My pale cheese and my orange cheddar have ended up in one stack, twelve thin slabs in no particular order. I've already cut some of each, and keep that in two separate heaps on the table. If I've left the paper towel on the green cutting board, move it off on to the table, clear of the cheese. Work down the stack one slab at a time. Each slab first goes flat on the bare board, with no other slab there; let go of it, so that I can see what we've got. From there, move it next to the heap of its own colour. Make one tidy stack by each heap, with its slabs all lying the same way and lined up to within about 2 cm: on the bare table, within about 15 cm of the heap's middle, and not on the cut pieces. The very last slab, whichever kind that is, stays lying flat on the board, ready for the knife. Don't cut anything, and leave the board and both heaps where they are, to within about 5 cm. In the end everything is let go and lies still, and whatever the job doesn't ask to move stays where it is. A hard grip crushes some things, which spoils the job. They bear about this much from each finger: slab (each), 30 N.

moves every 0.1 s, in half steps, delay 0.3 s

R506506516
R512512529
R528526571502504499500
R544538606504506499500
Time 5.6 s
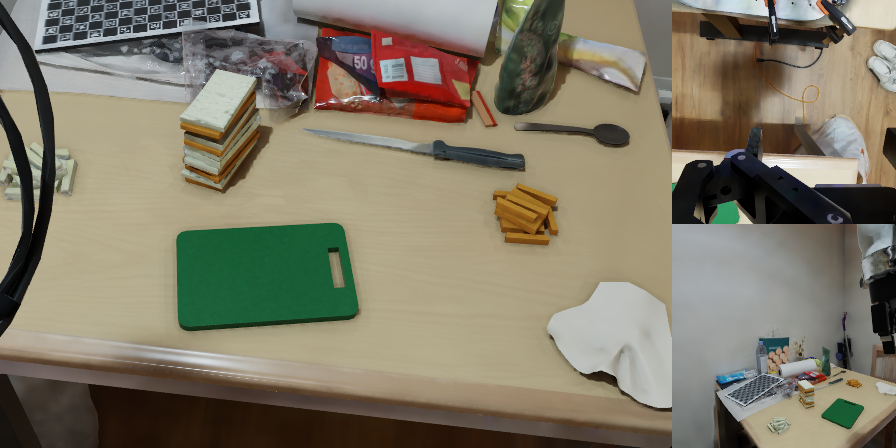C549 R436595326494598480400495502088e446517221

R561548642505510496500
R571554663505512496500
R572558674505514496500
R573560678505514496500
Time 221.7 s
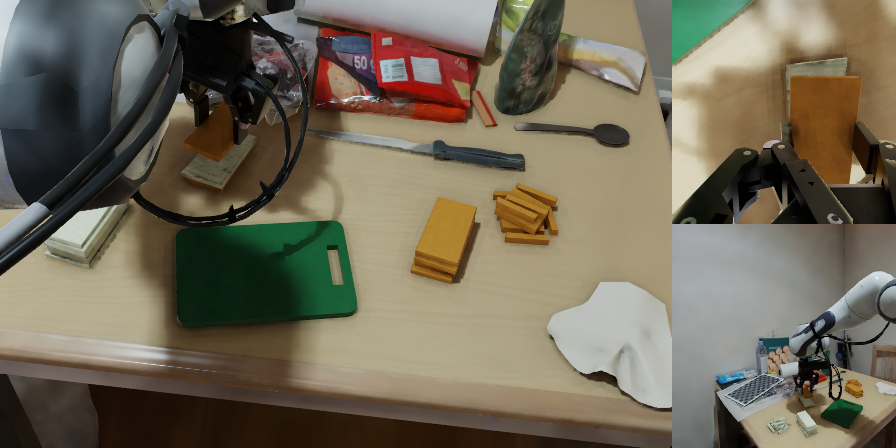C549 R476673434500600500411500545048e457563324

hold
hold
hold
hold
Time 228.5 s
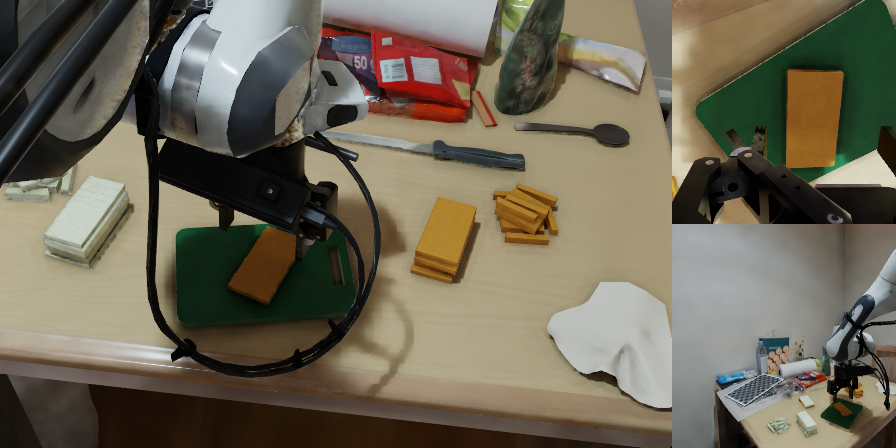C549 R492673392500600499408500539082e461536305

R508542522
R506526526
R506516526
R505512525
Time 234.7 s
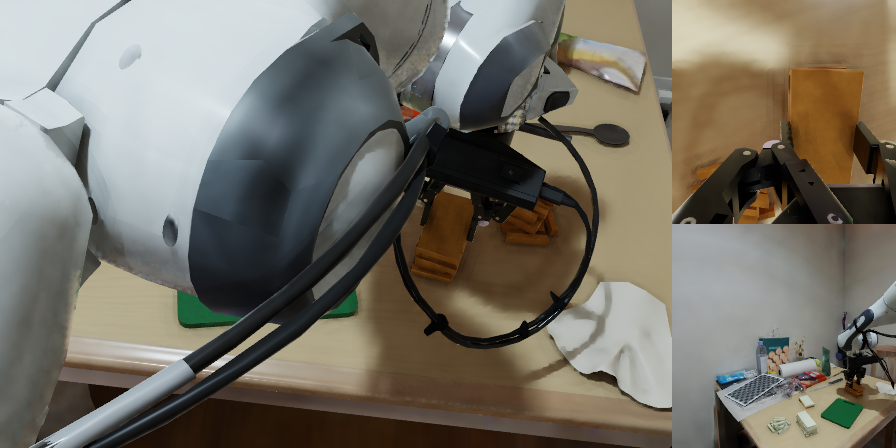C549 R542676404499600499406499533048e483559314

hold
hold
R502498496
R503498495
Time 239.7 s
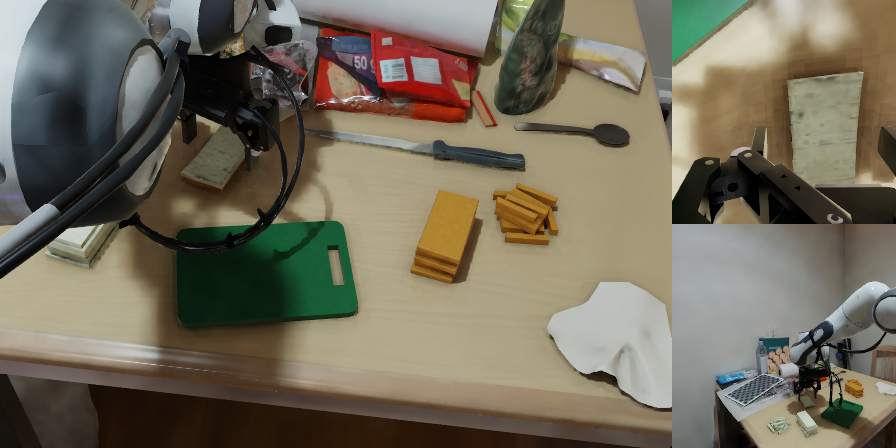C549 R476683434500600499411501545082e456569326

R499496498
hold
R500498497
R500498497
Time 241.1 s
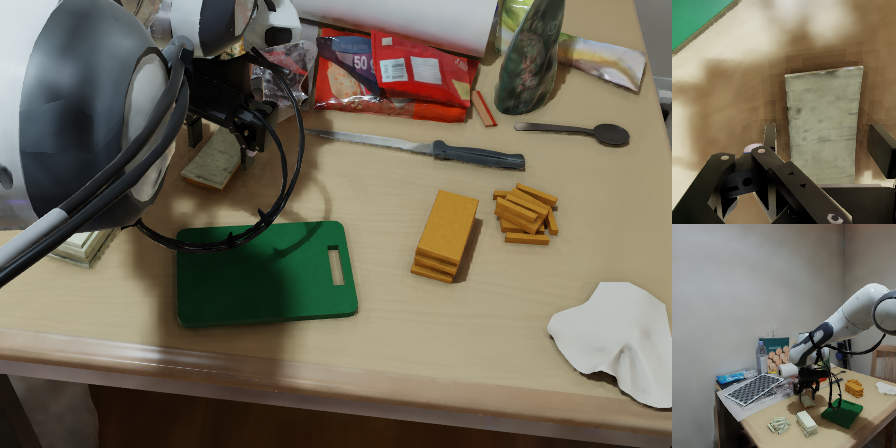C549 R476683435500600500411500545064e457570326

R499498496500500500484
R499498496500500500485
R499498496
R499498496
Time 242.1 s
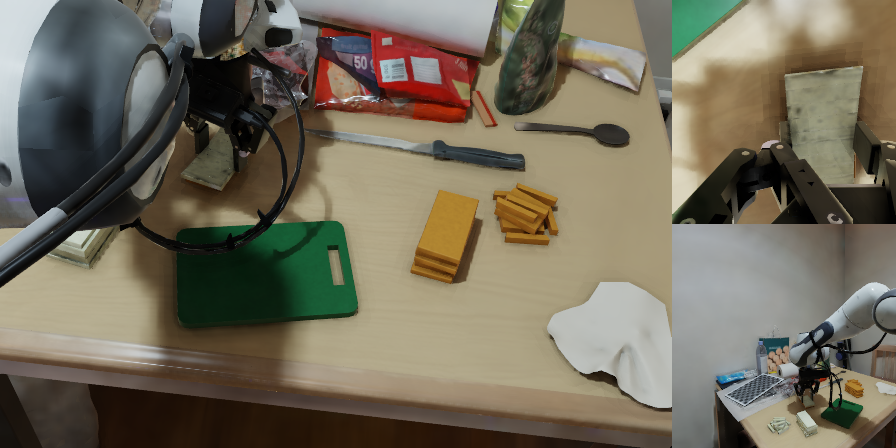C549 R476683434500600500411500545049e457569326

R498490504
R498478504
R500462503
R498450501
R499454496
R499462493
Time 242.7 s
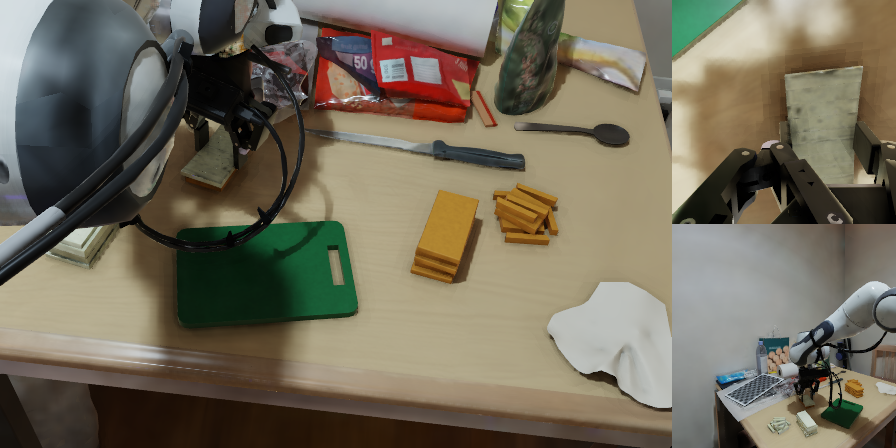C549 R476681434500600500411500545049e457568325

R498478488
R500490487493498501490
R500498487493498501490
R499502490494498499490
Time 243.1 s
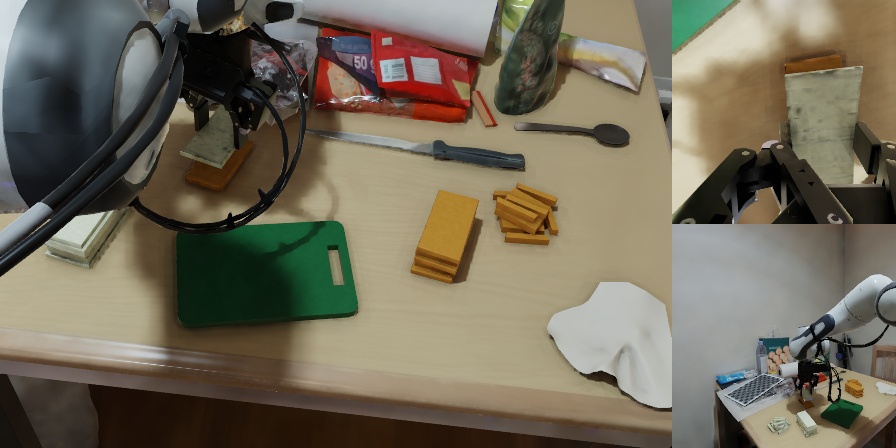C549 R476675436500600503411499546049e457565324

R501500492
R499500493
R501500494
hold
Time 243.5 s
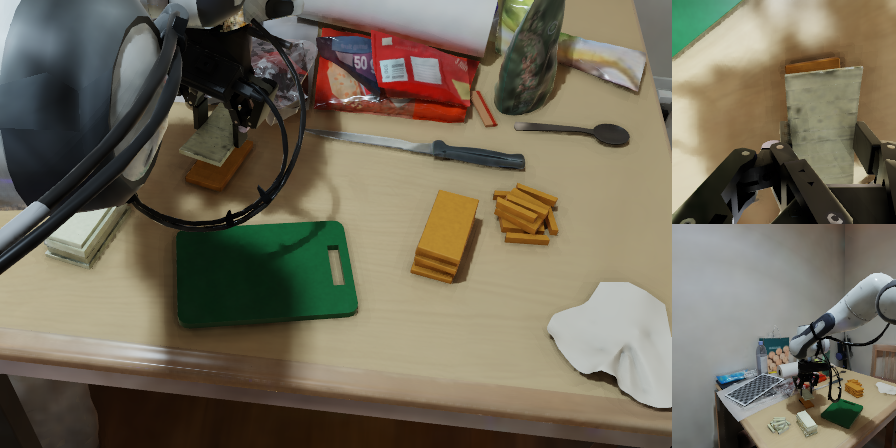C549 R476674435500600502411499546049e457564324

hold
hold
R501498504
R503498503
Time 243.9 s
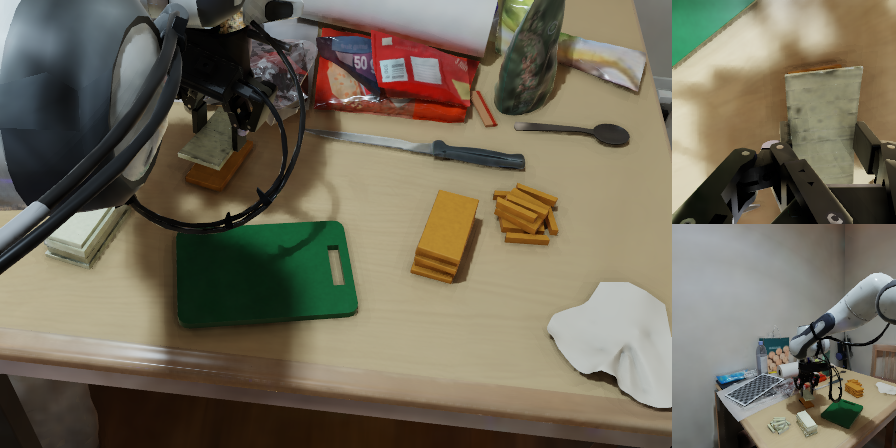C549 R476675434500600500411500545049e457564324

hold
hold
hold
hold
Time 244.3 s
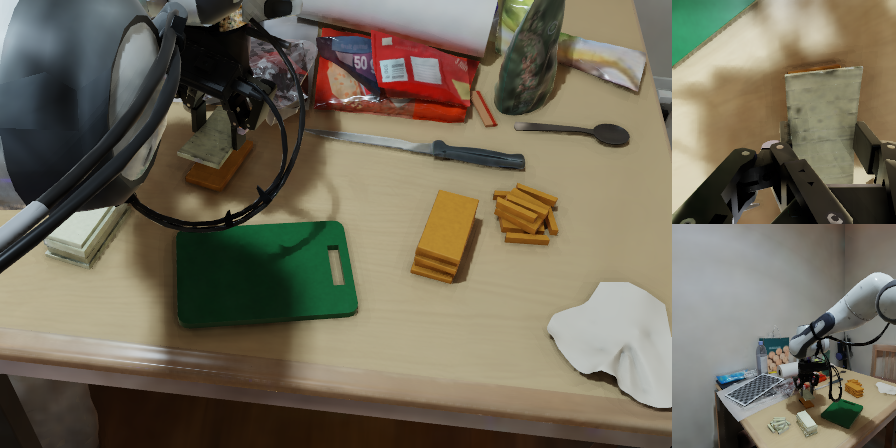C549 R476674434500600500411500545049e456564324

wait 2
R504502486
R510502471
R525502430500498500490
R538502393501496502490
R548498361503494503490
R552492337503494503490
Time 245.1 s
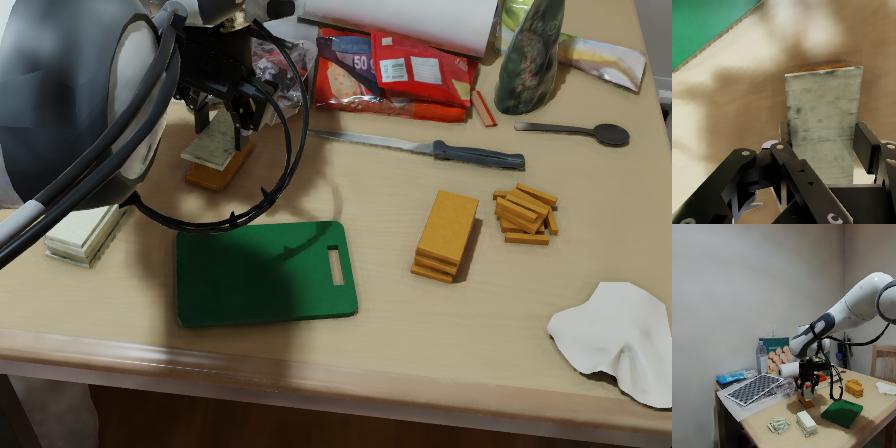C549 R477675433501600499410501544049e457563323

R546488334504494505490
R539488337505494503490
R525498359505496503490
R517510377507496502490
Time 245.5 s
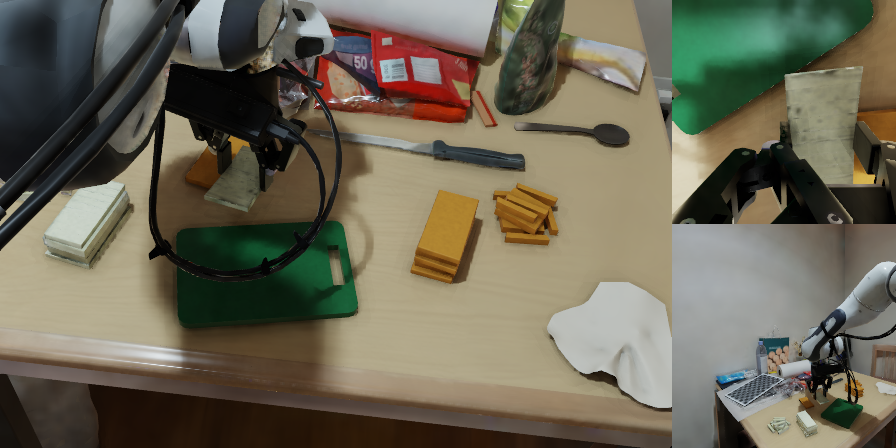C549 R486676417501600497409502542049e458552318

R505526415507498502490
R498538447507498502490
R494536474507500502490
R492530491507500502490
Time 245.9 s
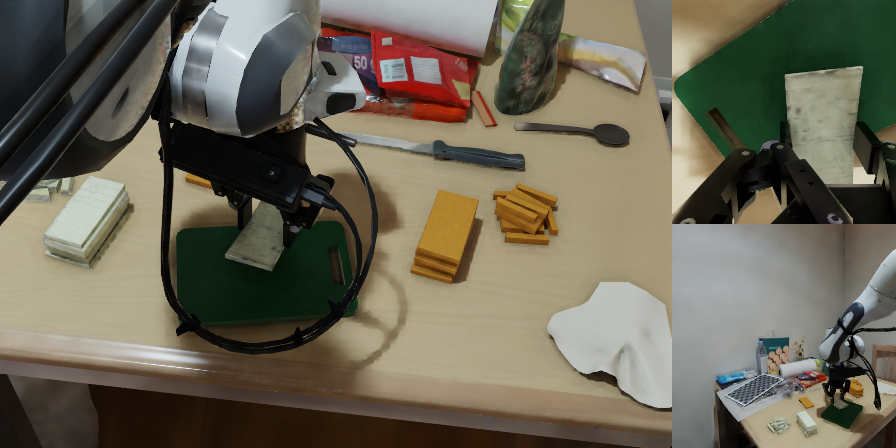C549 R492677398501600497408502539049e461542310

R493520501507502502490
R494514505507502502490
R494510508507502502490
R494510508507502502490
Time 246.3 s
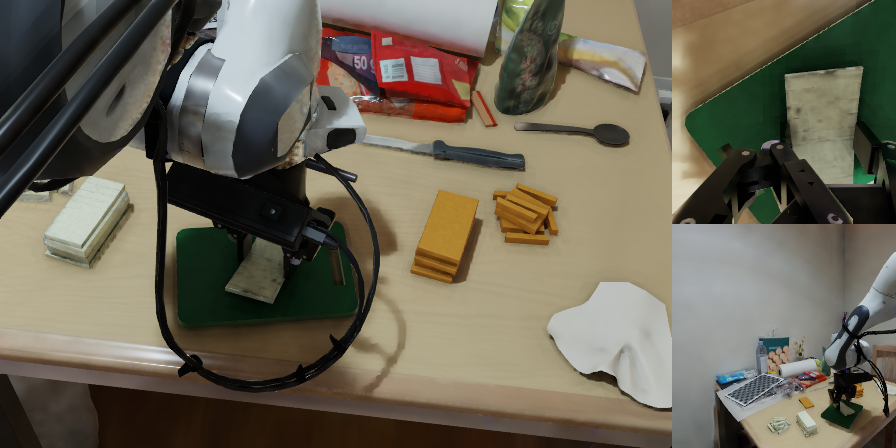C549 R493682392501600496408502538049e461541309

R494510508507502502533
R494510505507502502533
R496508501504502502533
R499504498503502503523
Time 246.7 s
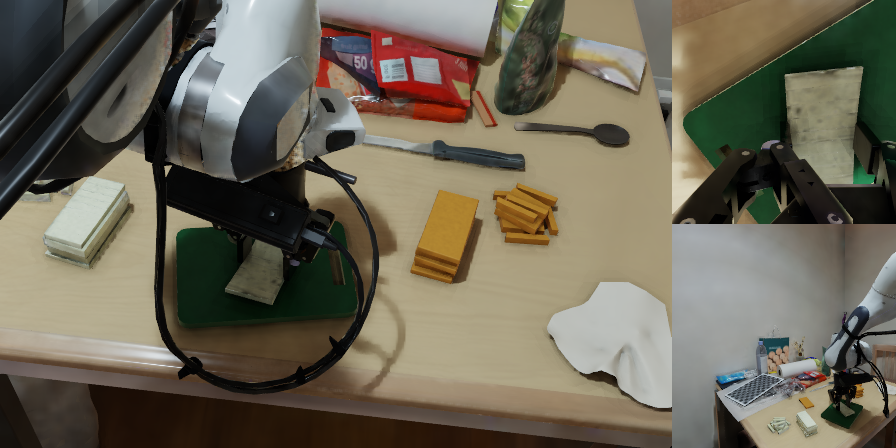C549 R492682393501600497408502538049e461541309

R502500499501500502513
hold
hold
hold
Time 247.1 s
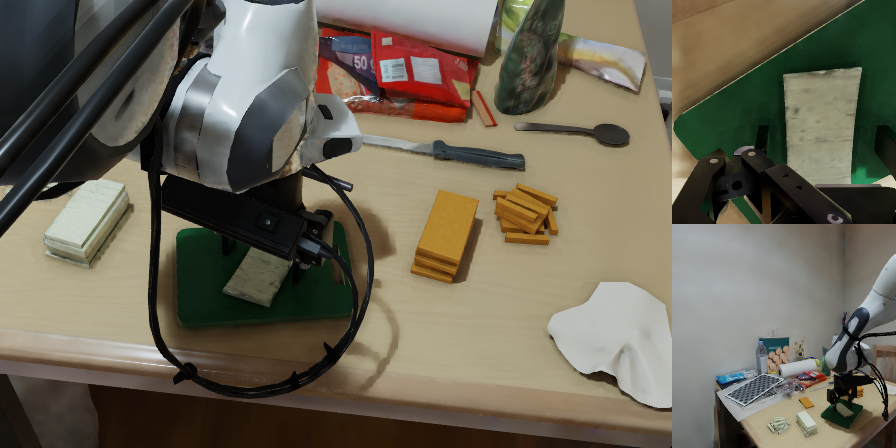C549 R492683393500600499408500539080e462541310

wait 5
R500484500
R499470498
R499450498
R497434497
R498436491
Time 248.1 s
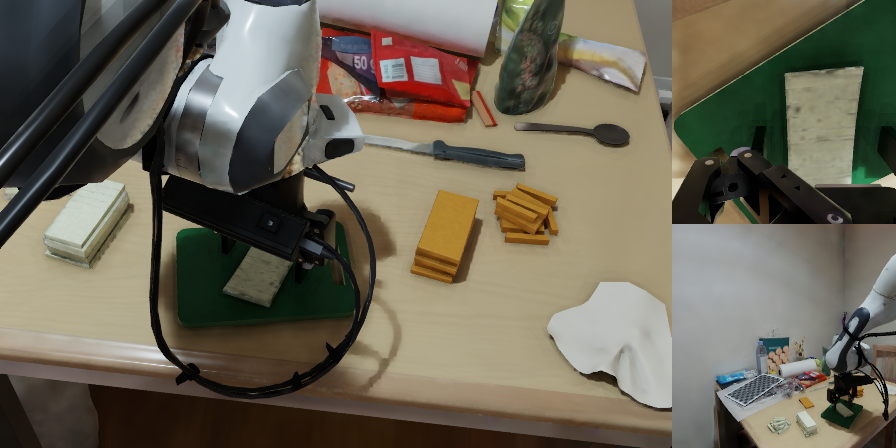C549 R492683393500600500408500539082e462541309

R497444484
R497462481
R499478480494500499500
R500490479494500499500
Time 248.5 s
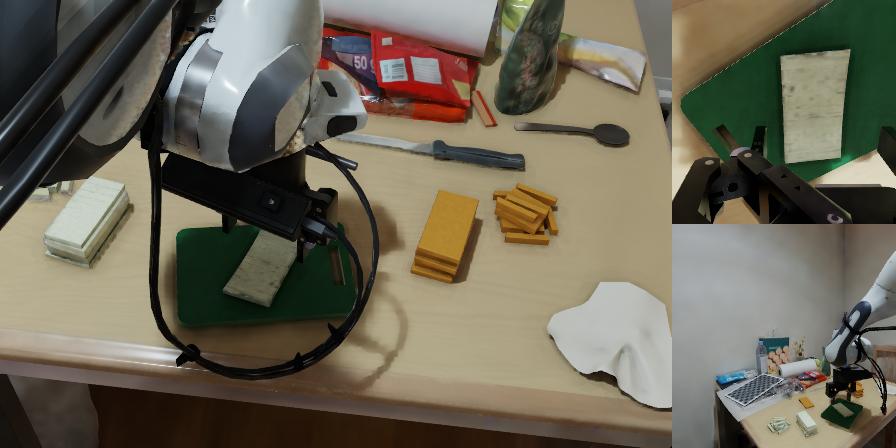C549 R492676396500600502408499539082e461538307

R500494482494500499500
R502494483494500499500
R501492486494500499500
R503490487
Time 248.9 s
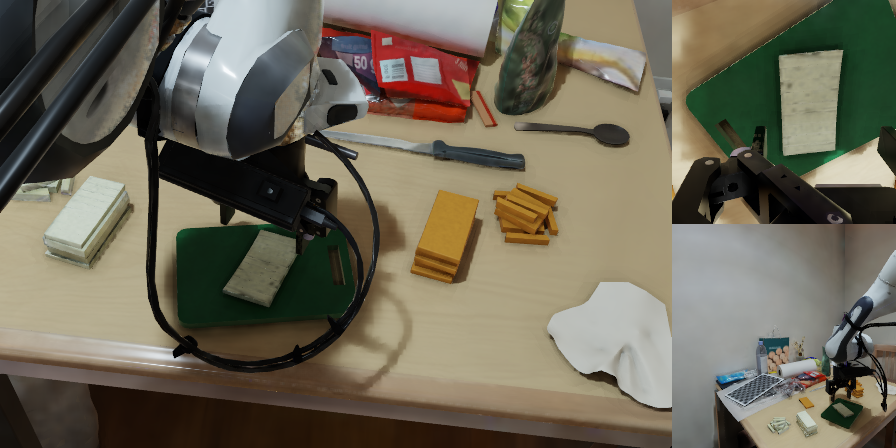C549 R492674395500600502408499539082e461536305

R502492490
R501494494
hold
hold
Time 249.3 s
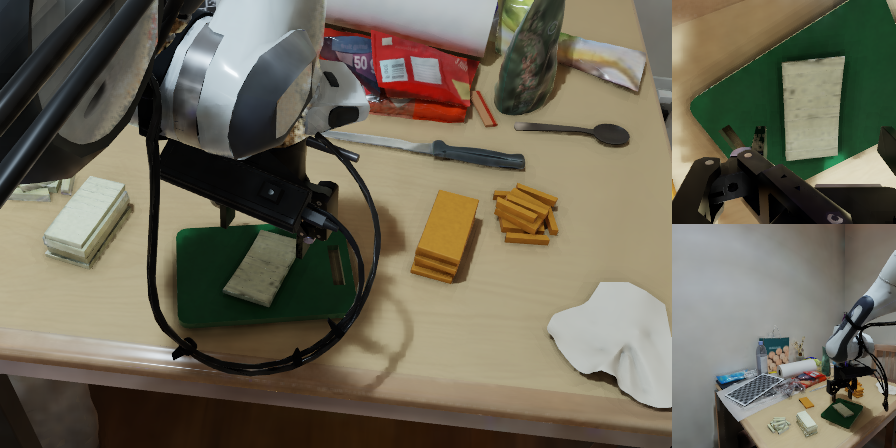C549 R492673394499600501408499539082e461536305

hold
hold
hold
hold
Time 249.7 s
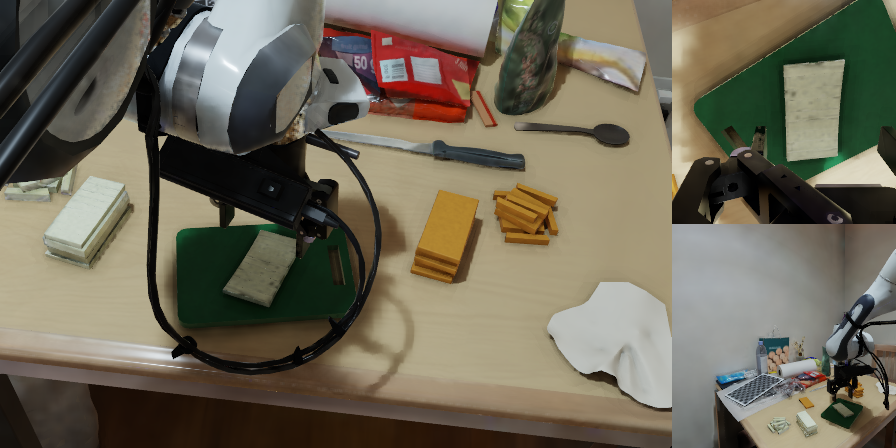C549 R492672393499600500408499539082e461535304

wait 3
R501516502500500500500
R500530500500496500500
R502552499
R503570503502492499500
R504568507503492500500
R503560513504492499500
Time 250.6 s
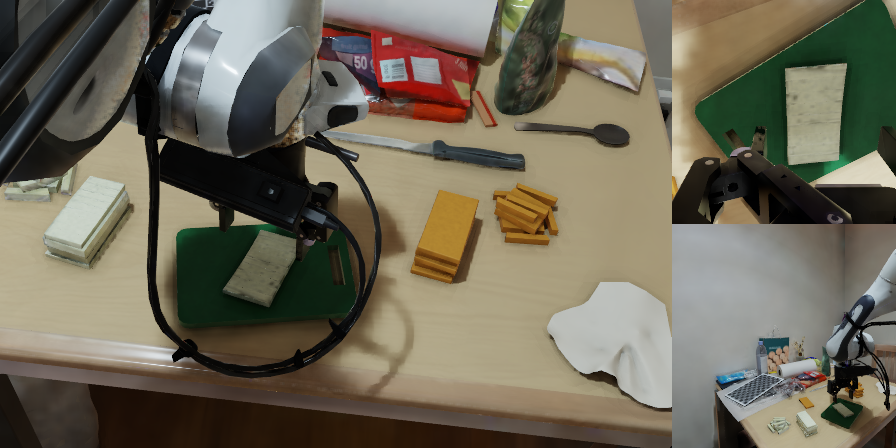C549 R492673392500600499408500538082e461536305

R503542516504494499500
R503524519506496501500
R502514522506496501500
R502510522506496501500
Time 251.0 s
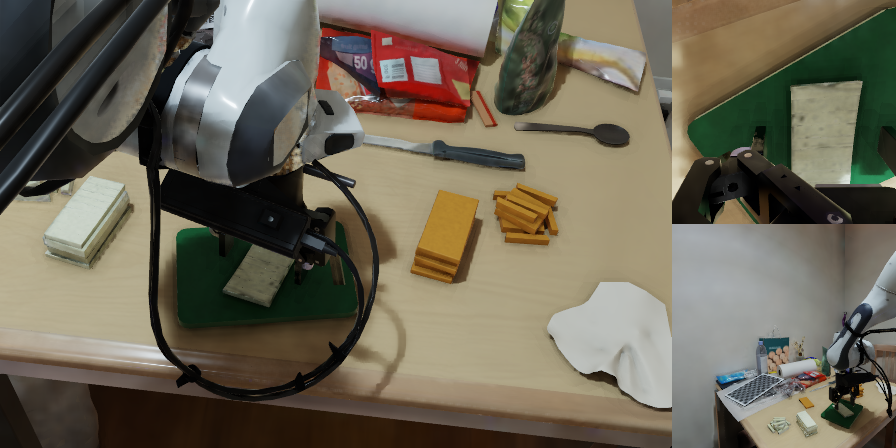C549 R492681390500600497407501537082e461539307

R502510522506496501500
R502510522506496501500
R503510519
R502510514
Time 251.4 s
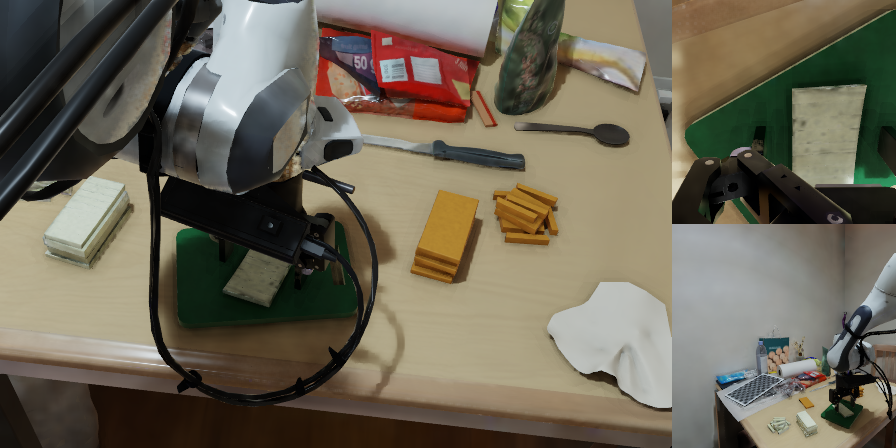C549 R492682390500600497407501537082e461540308

R502508509
R503504503
hold
hold
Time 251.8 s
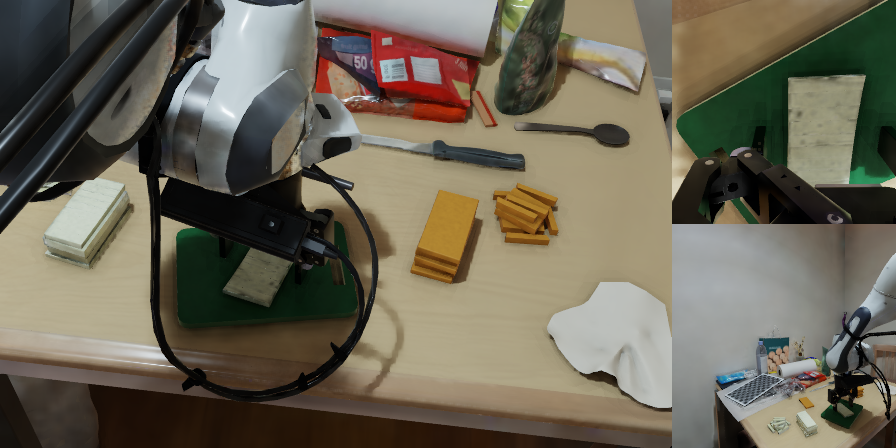C549 R492683392501600499406501535082e462541309

R497496500
R497496500
R496498498
R497498497
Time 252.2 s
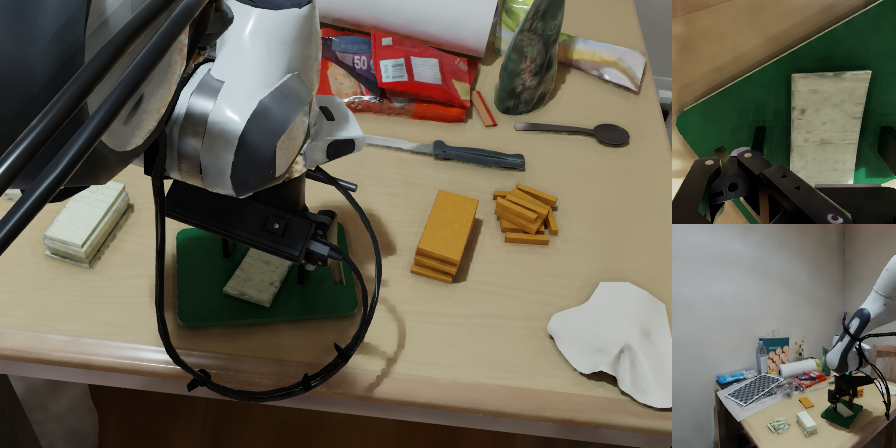C549 R492684393500600500406500535082e462541309

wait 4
R497498497500500500460
R497498497500500500460
R499498498500500500460
R499498498500500500468
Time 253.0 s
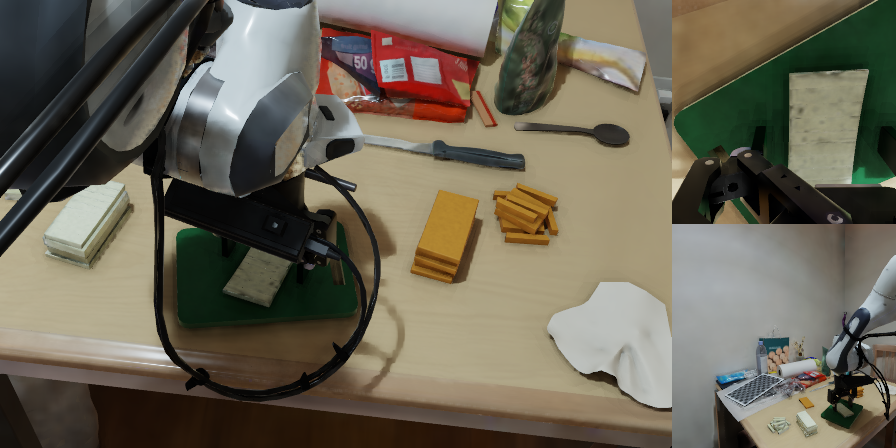C549 R492684393500600500406500535081e462541309

R499498498500500500479
R500498497500500500487
R499498496500500500487
R499498496500500500488
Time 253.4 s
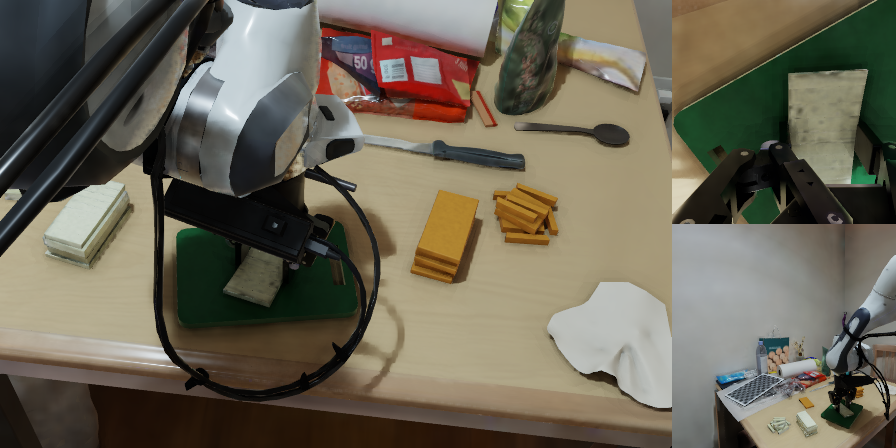C549 R492684393500600500406500535050e462541309

hold
hold
hold
hold
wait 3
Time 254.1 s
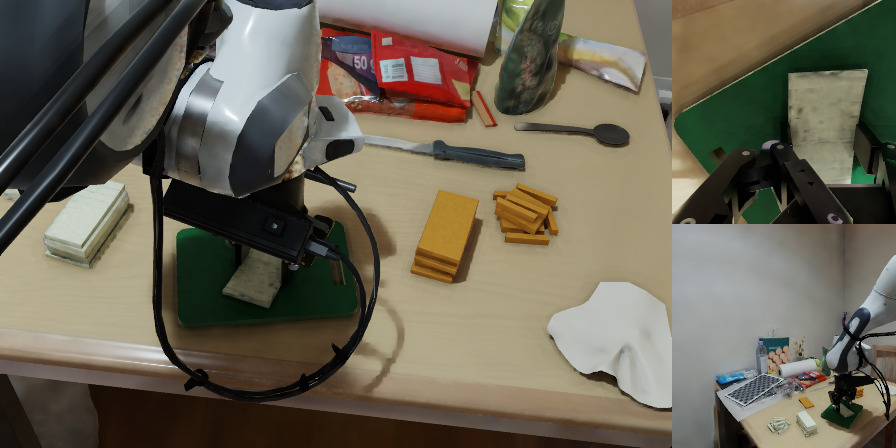C549 R492684393500600500406500535049e462541309

R501498504
R501484504
R501468504
R474440509
R445418509
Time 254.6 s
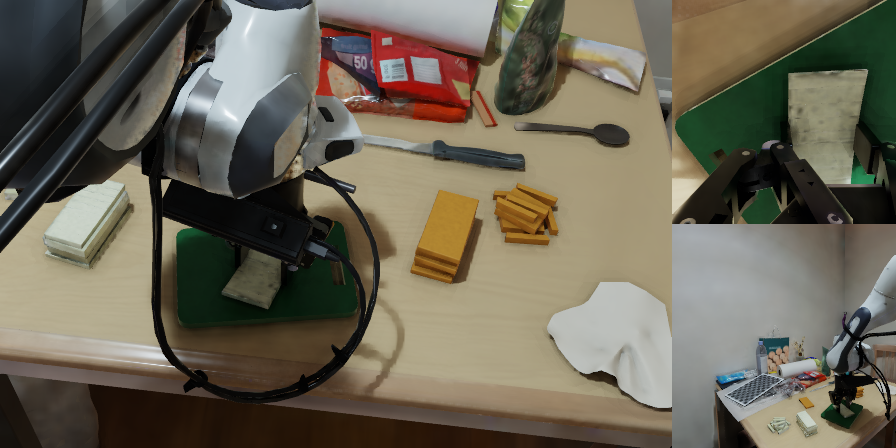C549 R492683392500600500406500535049e462541309

R397420513
R361430517494500499490
R339448520494502499490
R335464521493502498490
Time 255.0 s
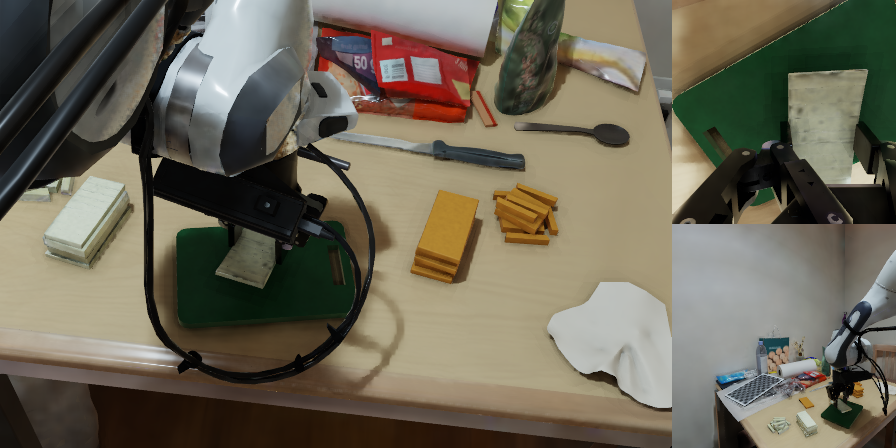C549 R488676395500600502406499534049e460538306

R349476519493502498490
R368482519493504495490
R395498520493504495490
R413512523493504495490
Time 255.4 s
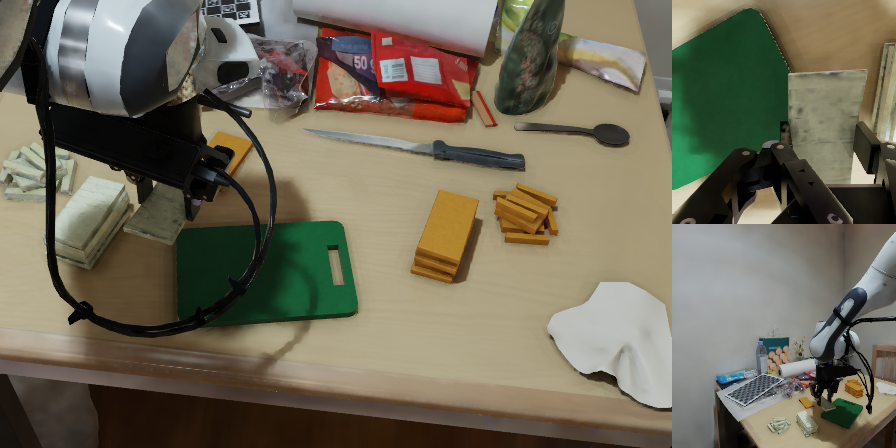C549 R463667400498600503405497532049e451533303

R450534518493504495490
R480556517492506494490
R503560516494506492490
R511556517495506494490
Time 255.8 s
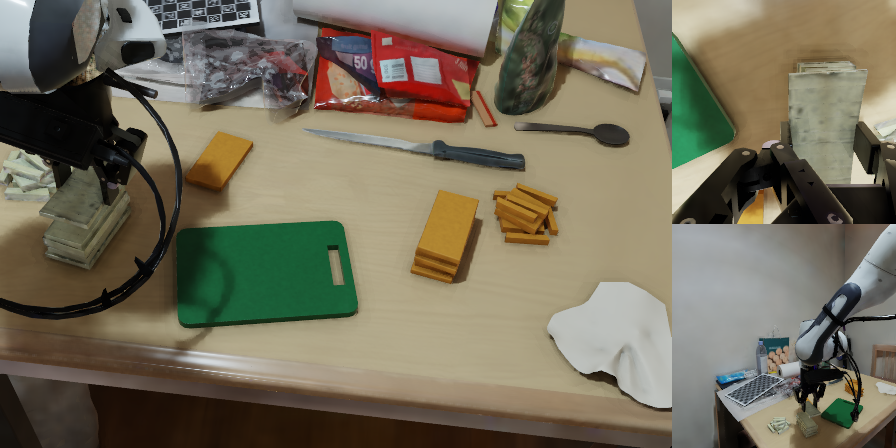C549 R444666402497600503405497531049e445533303

R511540522498504494490
R509526524501504494490
R509516524501504494490
R509512521501504494490
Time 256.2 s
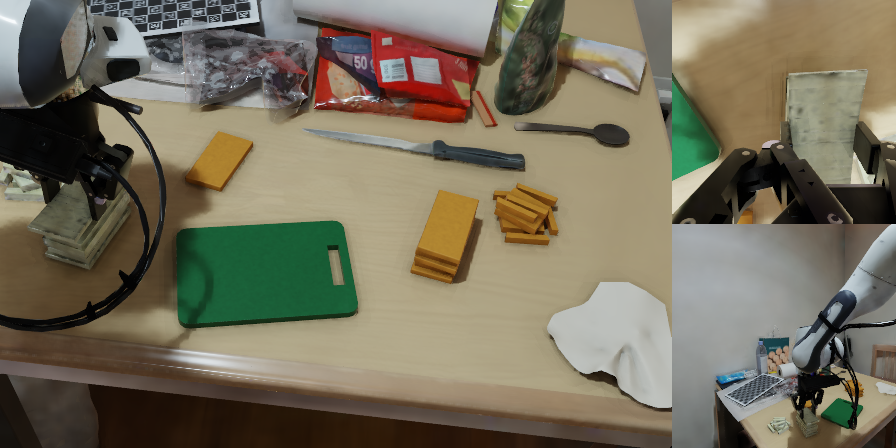C549 R441672401498600500405498531049e444536306

R509512521501504494490
R509514521501504494490
R508514516499504496490
R506512513
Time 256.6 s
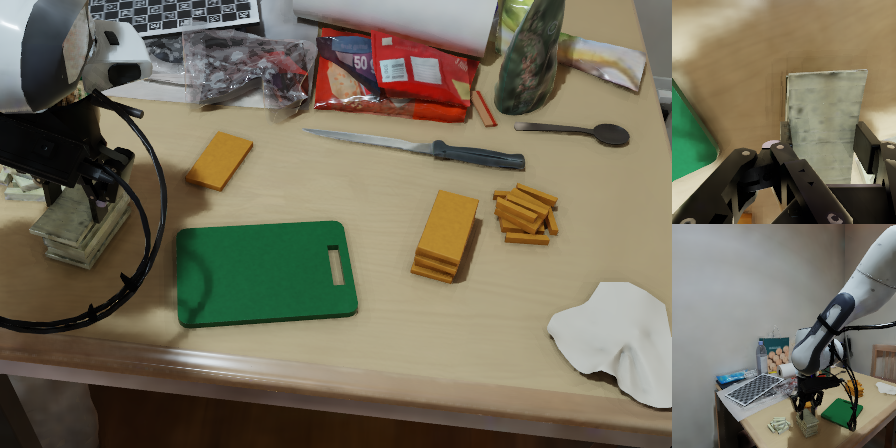C549 R442673401498600500405498531049e444537307

R504508507
R503502503
hold
R501496494
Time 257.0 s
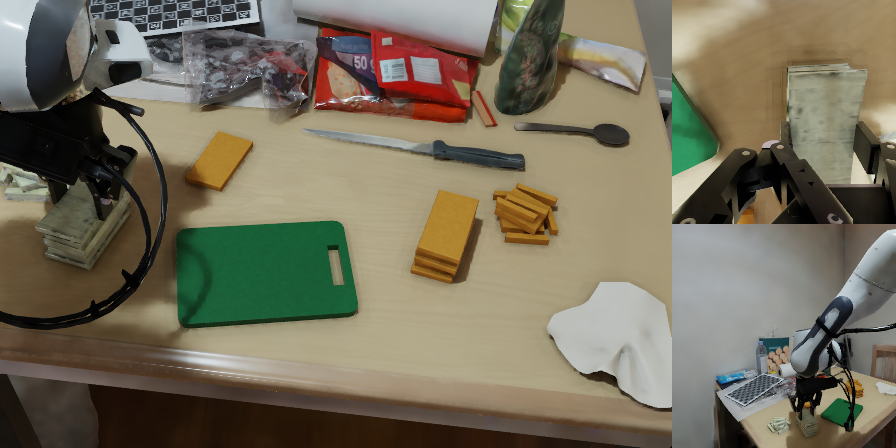C549 R442674404500600500406500533049e444538308

R499494493
R499496493
R498496491
R499496493
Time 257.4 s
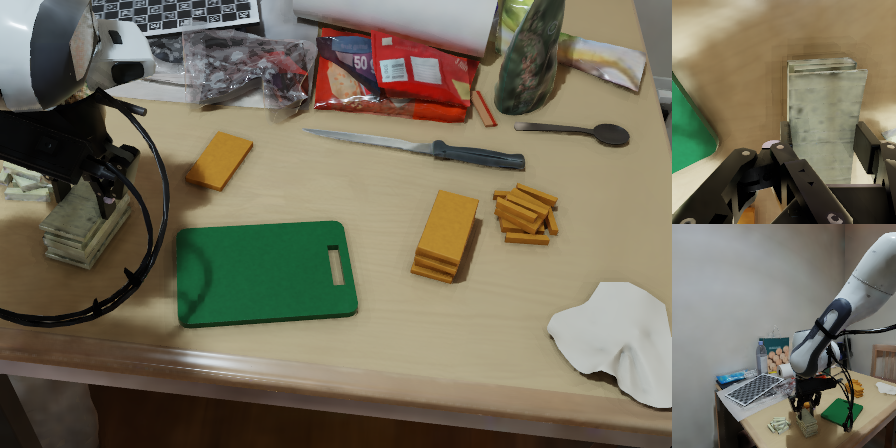C549 R443675405500600500406500533049e444539309

R498494494
R499494496
R499494496
R497494497
R497496497
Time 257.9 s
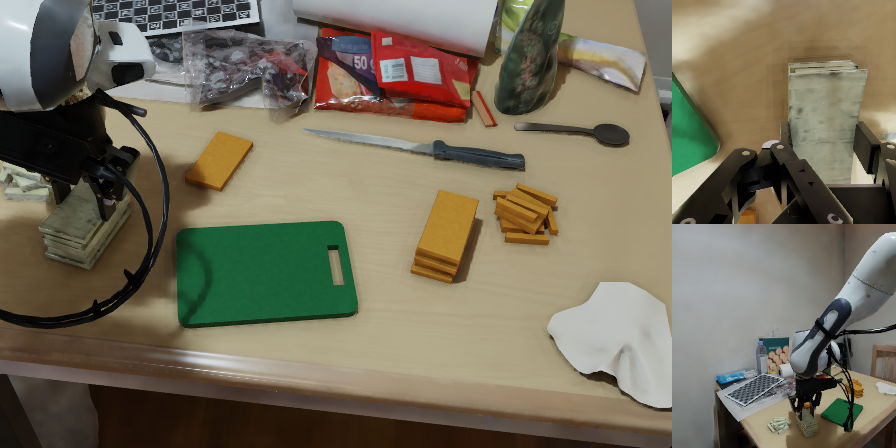C549 R443675404500600500406500533049e444539309

R499498496
R499500496
hold
hold
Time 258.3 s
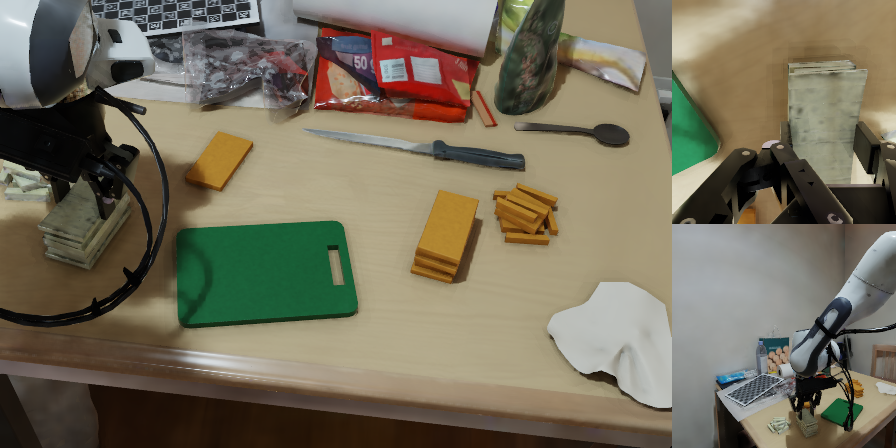C549 R443675404500600500406500533049e444539309

R500500497500500500533
R500500497500500500533
R502500499500500500533
R502500499500500500523
R500500500500500500513
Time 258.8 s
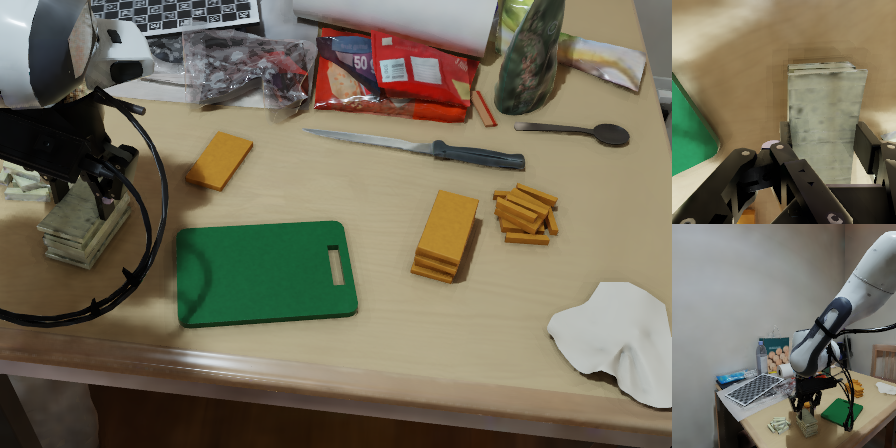C549 R443675404500600499406500533054e444539309

hold
hold
hold
hold
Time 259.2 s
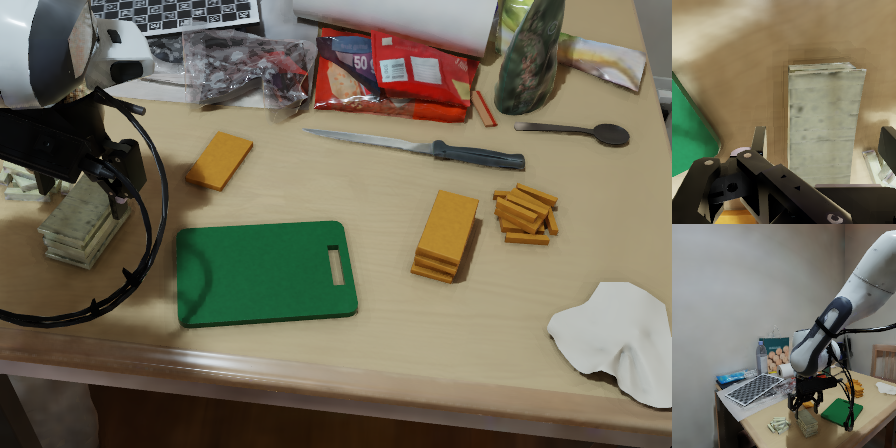C549 R443674404500600499406500533083e444539308

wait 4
R500484500
R500466500
R528448524
R554434546
R592452582500502500500
R619478609500504500500
R634520626
